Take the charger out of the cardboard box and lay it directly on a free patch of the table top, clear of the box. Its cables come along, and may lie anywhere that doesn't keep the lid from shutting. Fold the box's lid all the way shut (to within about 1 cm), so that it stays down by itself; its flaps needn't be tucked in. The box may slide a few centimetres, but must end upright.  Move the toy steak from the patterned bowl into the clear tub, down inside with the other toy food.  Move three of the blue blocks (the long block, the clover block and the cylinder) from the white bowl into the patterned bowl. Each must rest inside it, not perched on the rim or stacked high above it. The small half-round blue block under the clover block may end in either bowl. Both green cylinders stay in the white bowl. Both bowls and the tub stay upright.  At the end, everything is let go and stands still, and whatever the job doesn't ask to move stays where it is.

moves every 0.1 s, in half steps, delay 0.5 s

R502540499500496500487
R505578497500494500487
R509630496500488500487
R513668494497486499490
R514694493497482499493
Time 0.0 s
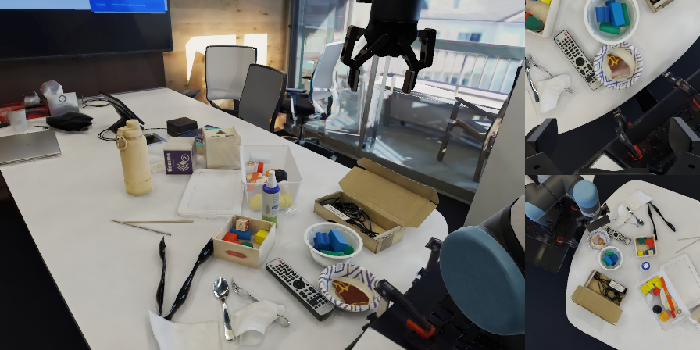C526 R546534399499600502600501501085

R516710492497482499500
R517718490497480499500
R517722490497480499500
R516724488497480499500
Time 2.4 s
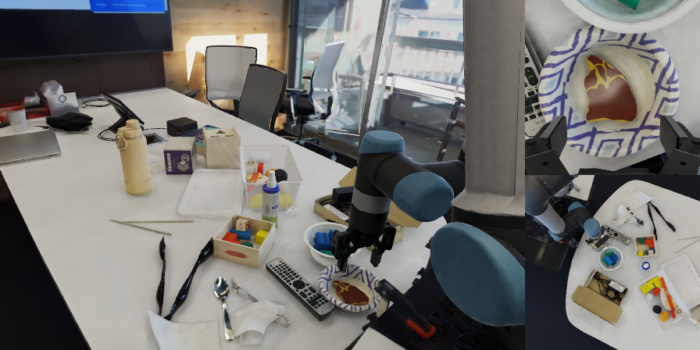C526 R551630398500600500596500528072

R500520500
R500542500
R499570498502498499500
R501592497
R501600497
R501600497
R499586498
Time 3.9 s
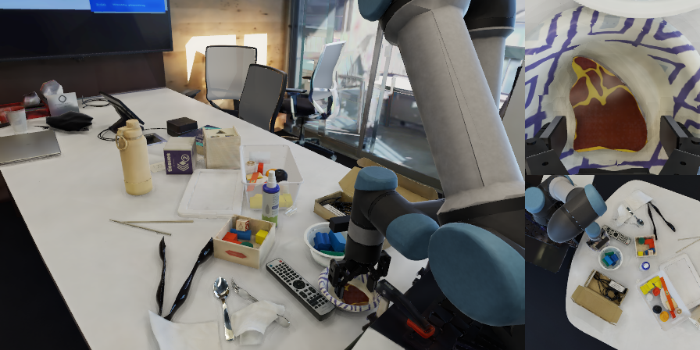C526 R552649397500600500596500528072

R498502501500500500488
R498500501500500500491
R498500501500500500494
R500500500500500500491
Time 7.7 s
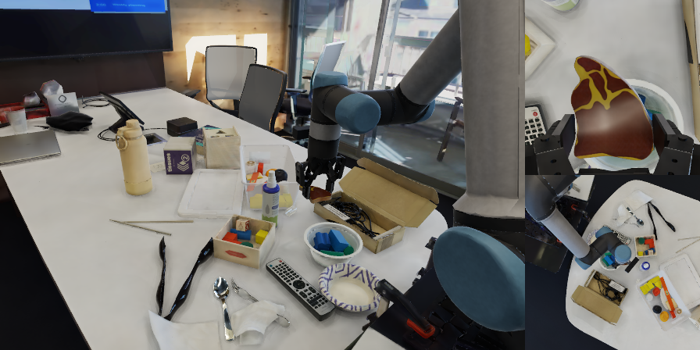C526 R532611450500600500591500542059

R417548718500482500490
R426562694500486500490
R435570672500488500490
R455558621500492500490
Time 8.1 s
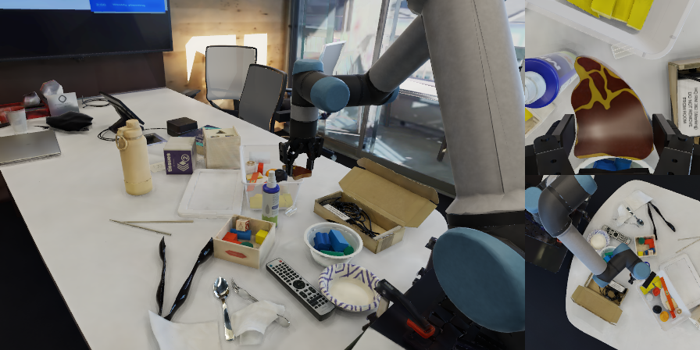C526 R522609477500600500587500549059

R470544576
R484528541
R492518519
R495512509
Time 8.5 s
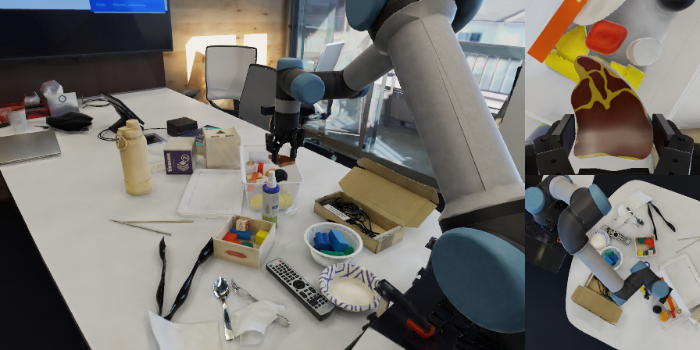C526 R512613503500600500584500555059

R497510504
R498508501
R500506500
hold
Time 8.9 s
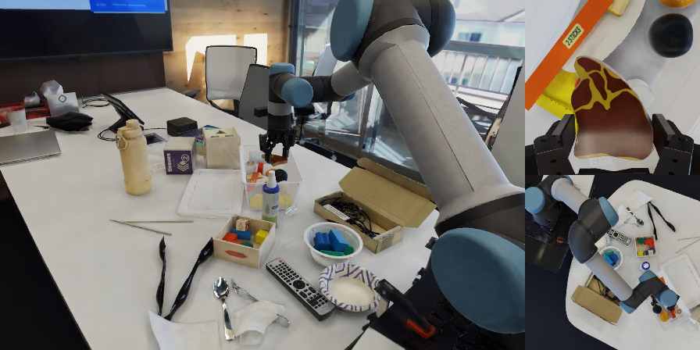C526 R508618515500600501582500557059

hold
hold
hold
hold
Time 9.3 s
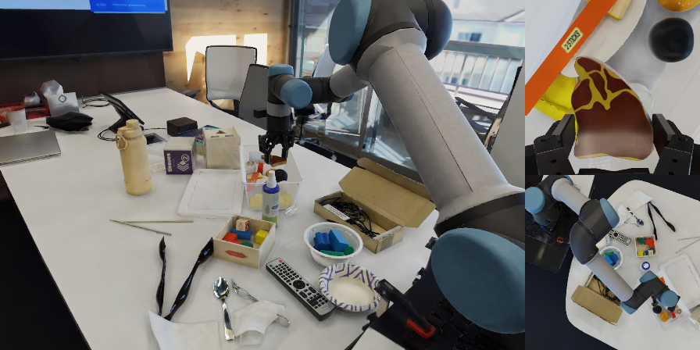C526 R507619515500600500582500557059

R500526500
R500556500
R500586500
R502612499
R502606499
R502594499
R502570499
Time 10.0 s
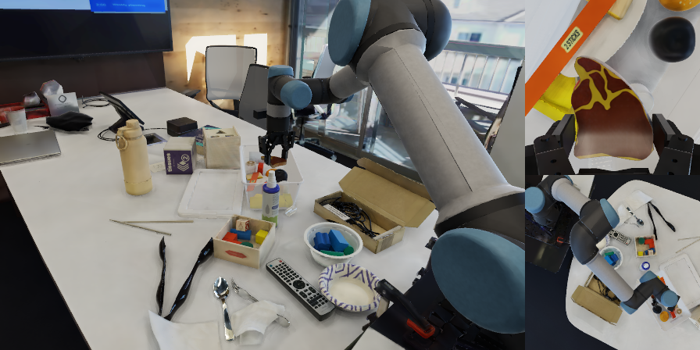C526 R507620515500600500582500557059

R502548499
R502532499500500500514
R500520500500500500514
R500512500500500500514
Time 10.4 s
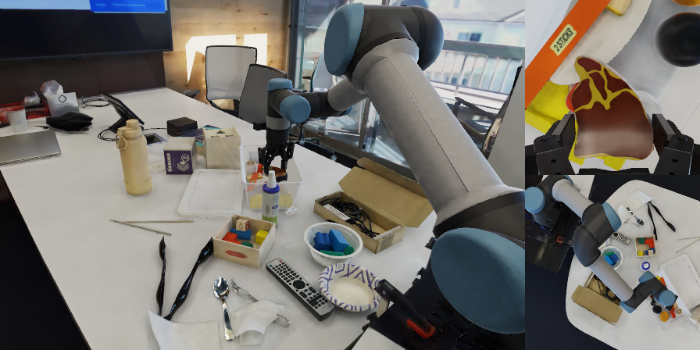C526 R507631515500600500582500557059

R500508500499500498514
R502506499499500498514
R500504500
hold
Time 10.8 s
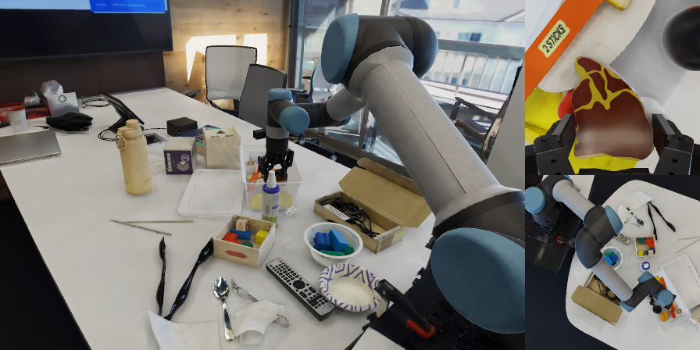C526 R507637515500600500582500557059

hold
hold
hold
hold
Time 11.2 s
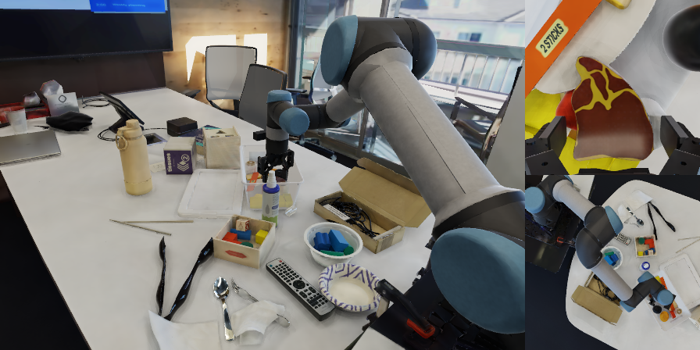C526 R507638515500600500582500557072

hold
R500458500
R500416500
R515370490497502504500
R530332479496502506500
R571348449494500512460
R608374425493500514460
R641420400492500515460
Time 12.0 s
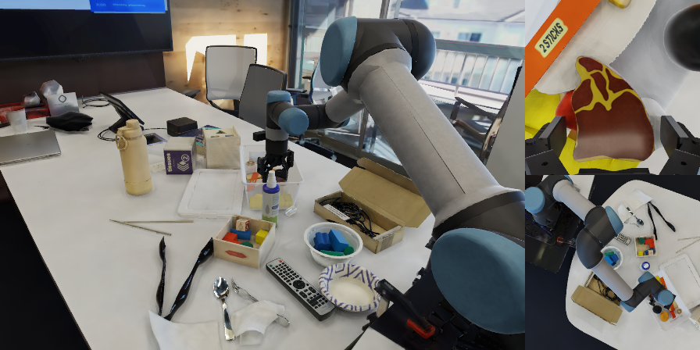C526 R507638515500600500582500557072

R661456386490500516490
R672484377490500516461
R676498372489500519476
R680510371489500519492
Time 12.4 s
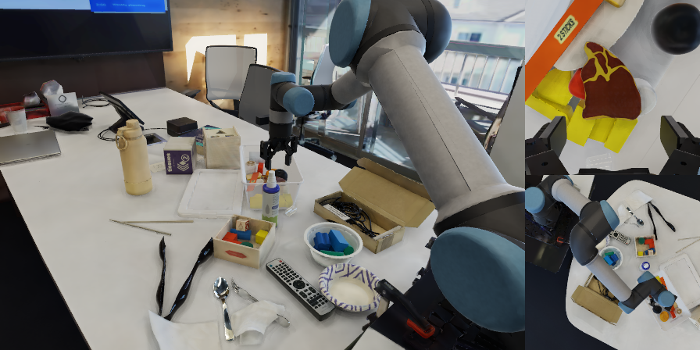C526 R511622513498600498582502557072

R680516371489500519493
R676530372491500518500
R675542373491500518500
R655554387492500515500
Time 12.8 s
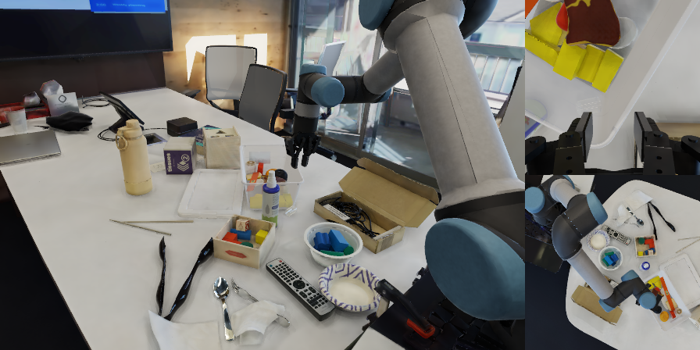C526 R529616500492599494582510556033

R635560403493500512500
R595546430495500509500
R561530456498500505500
R534516477
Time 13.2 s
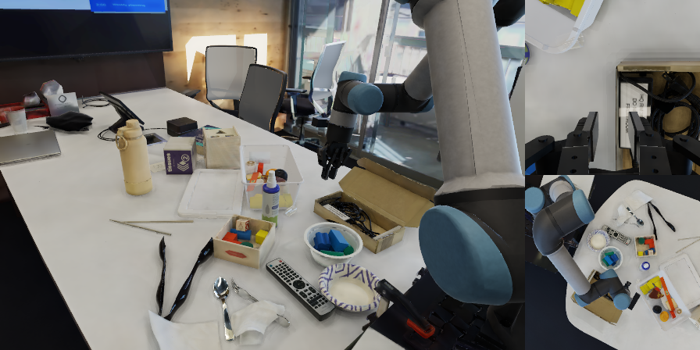C526 R550618485485598488581519556025

R517504490
R509500496
R505496497
R503496501
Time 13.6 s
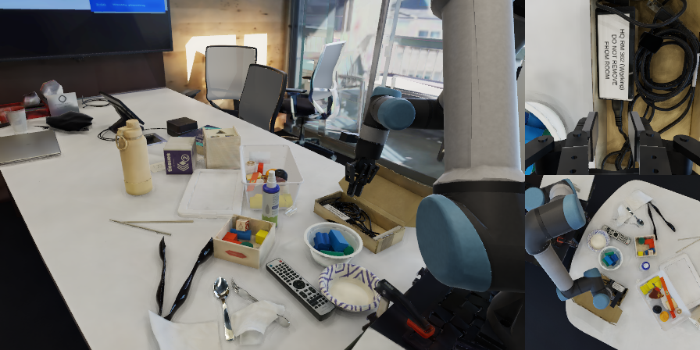C526 R566625473480597485580525555025

R501496502
hold
hold
hold
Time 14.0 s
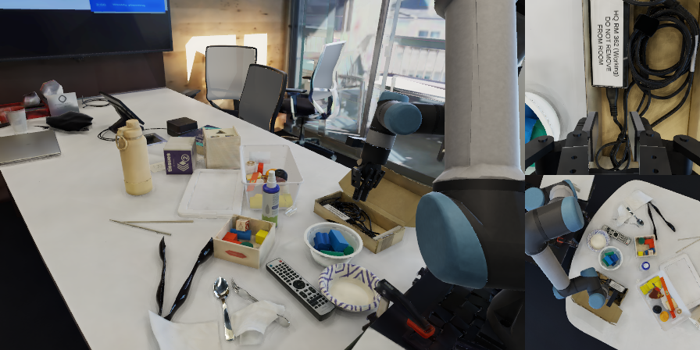C526 R569627470479596484579526555025

hold
hold
R495524494
R490548487500502500500
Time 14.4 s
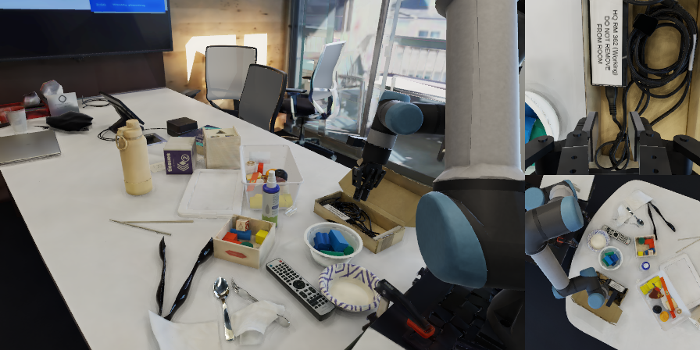C526 R570627470479597485579526555025

R483578482
R475602476
R475608476
R475608476
R479594479
R481580483
R486558484
R490540487
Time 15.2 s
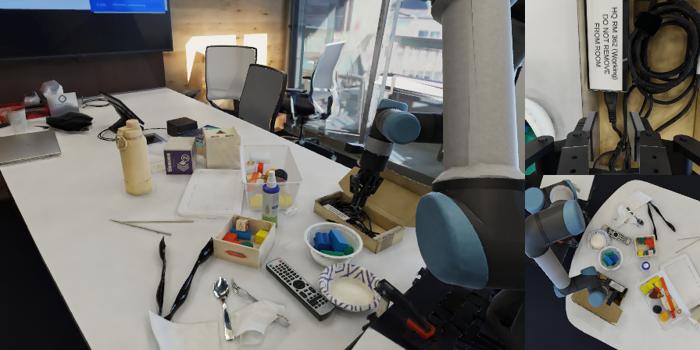C526 R568634469479597486580526555025

R493526490
R496516491
R497512493
R497508493
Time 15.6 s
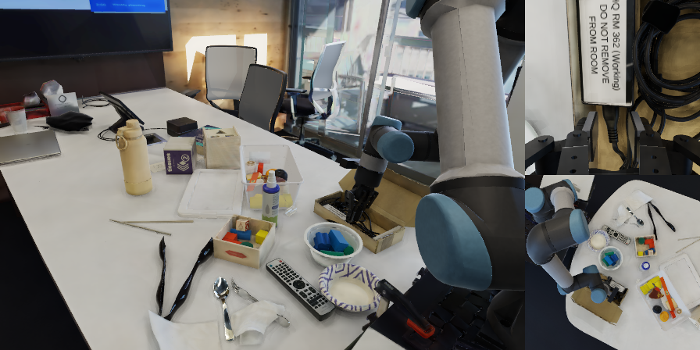C526 R566644468479597486580526554025

R497506495
R499504494
R499504494
R499504494
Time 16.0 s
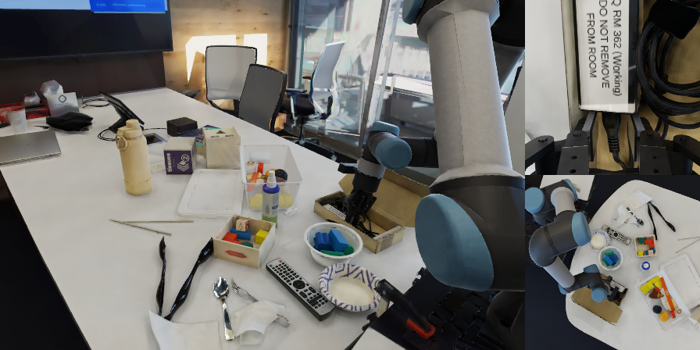C526 R565648467479597486580525554025

R499504494
R499504494
R499502494
R499502494
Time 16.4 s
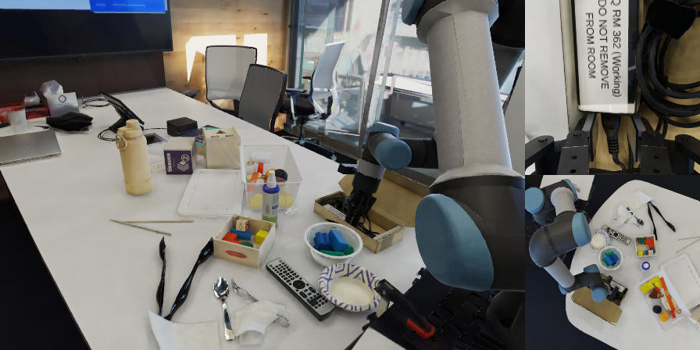C526 R565648467479597486580526554025

R499500494
R500500496
R498500496
R498500496498500501493
R498500496498500501493
R499500498500500500493
hold
R500500500500500500490
R500500500500500500493
R500500500500500500481
R500500500500500500481
R500500500500500500481
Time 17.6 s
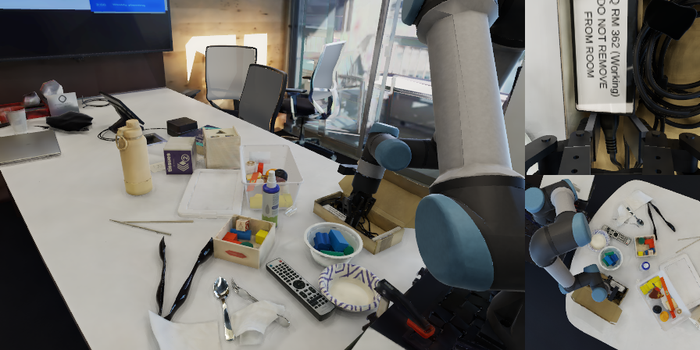C526 R565648467479597485580526554021

hold
hold
hold
R505476502
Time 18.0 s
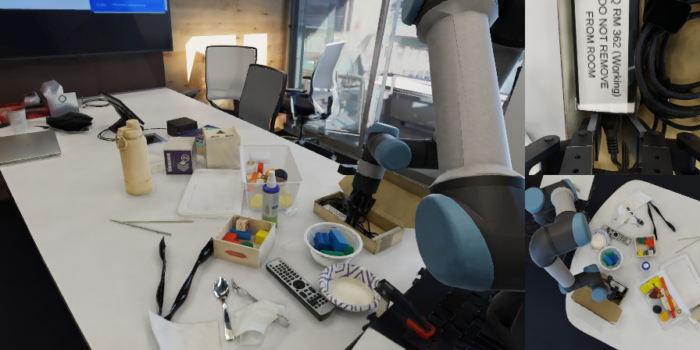C526 R565648467479597486580526554019

R510452506
R513408509
R516372510500500500482
R513326509500500500484
R512294507500500500484
R510270506500500500484
R507254506
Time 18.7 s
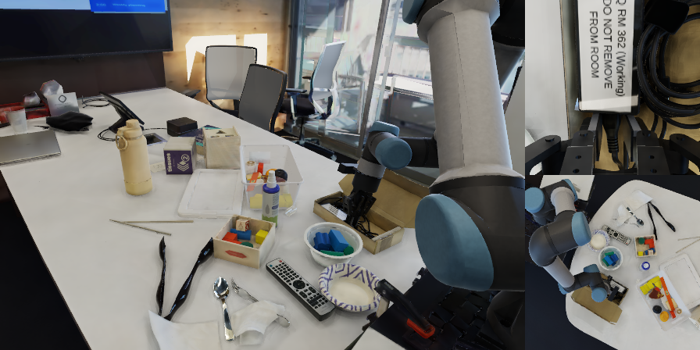C526 R565647467478597485580526554018

R504246505
R504242503
R504240503504502500490
R504240503
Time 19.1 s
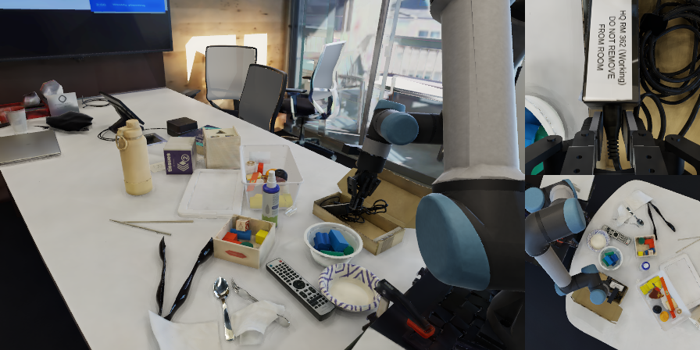C526 R566629467478596485580527554017

R503240501506516499490
R503240501507528501490
R499240512509538500490
R496242524510546502490
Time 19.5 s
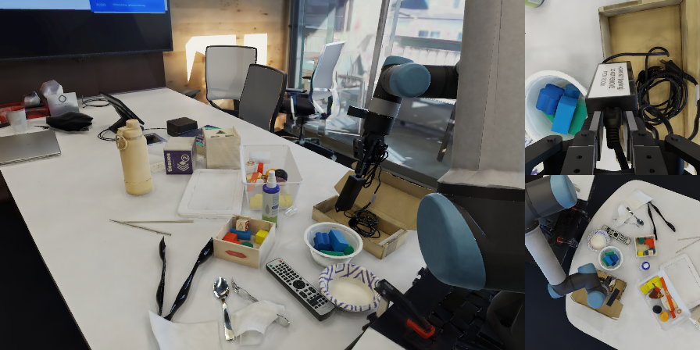C526 R566600468478596484580527554017

R482262564510548502490
R470282600512550503490
R454332646512552503490
R442378682512552503490
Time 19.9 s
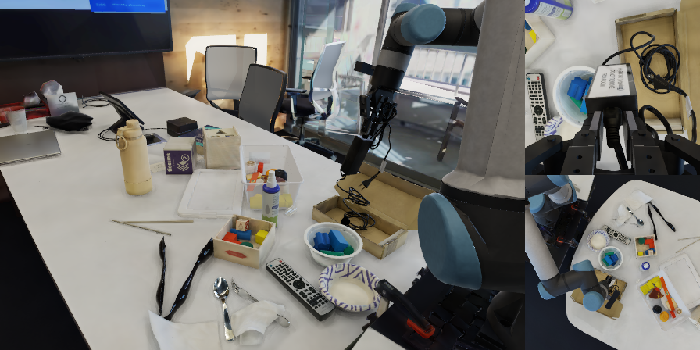C526 R566571468478597487582526550017

R437430709511552504490
R436468725510552502490
R454504734510550502490
R473528738510550502490
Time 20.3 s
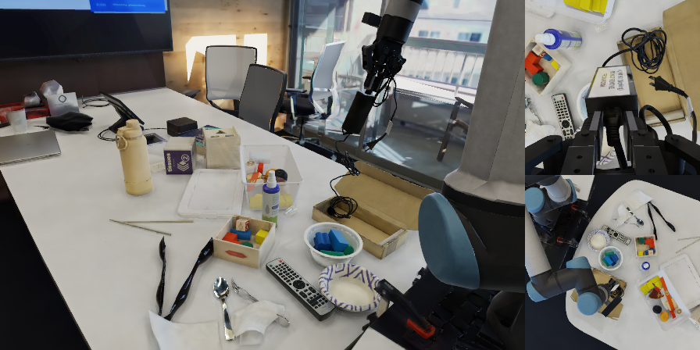C526 R564543475475597495591525534017

R515556728510544502490
R551578715510538502490
R573608696507528501490
R587634678505518502490
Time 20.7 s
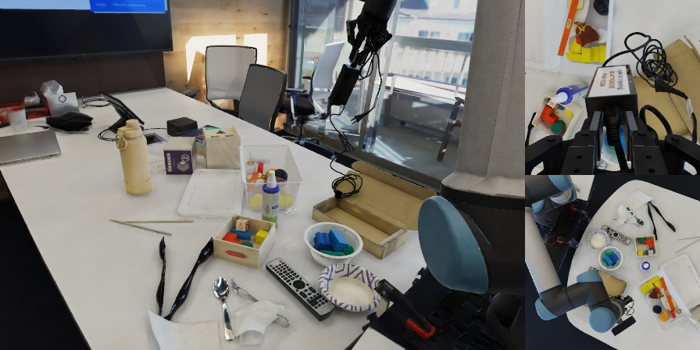C526 R558533498474596504596525515017

R567664652503510501490
R546686631
R510704606
R482716588
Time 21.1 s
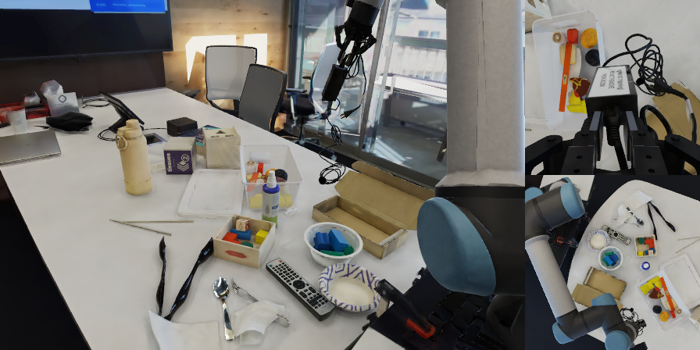C526 R557539525475596512597526498017

R459722572
R444724564
R436720557
R434714551
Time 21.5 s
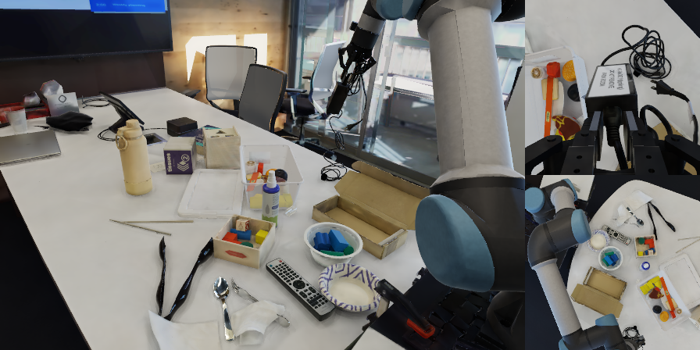C526 R565558544475596515596526493017

R434700533
R438690518
R445658477
R453632443
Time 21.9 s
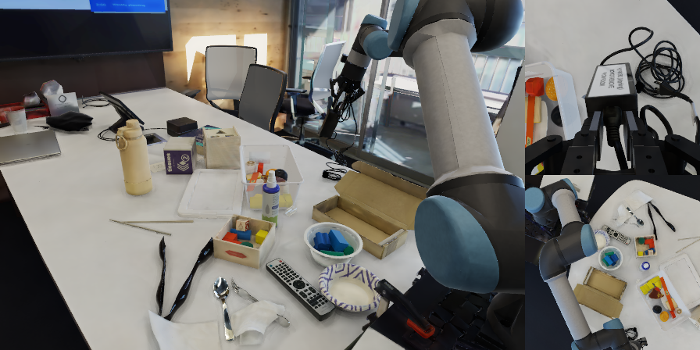C526 R561585554475596515596526492017

R461612421
R464600411
R469588420
R471582430
